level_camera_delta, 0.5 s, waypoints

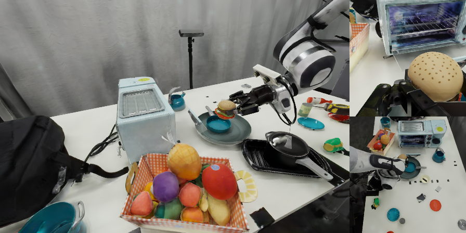R 186 288 497, -94 34 -1, -1 -1 100, 64. Camera 434, -3 53 85, 100 6 0

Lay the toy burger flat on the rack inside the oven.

R331505491498492508460
